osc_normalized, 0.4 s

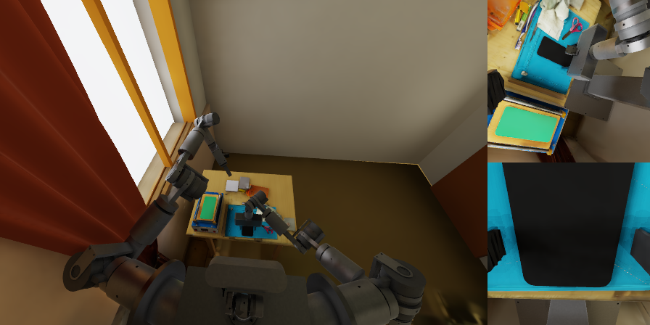R 411 2 24, 0 0 -100, 1 -100 0, 88. L 571 138 418, -28 -45 -85, -81 -35 46, 96. Camera -103 4 1277, 65 4 -76, 8 -100 1

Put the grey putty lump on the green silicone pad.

[0.001, 0.000, 0.114, -0.004, 0.001, 0.002, -0.01, 0.000, 0.000, 0.000, 0.000, 0.000, 0.000, -1.00]
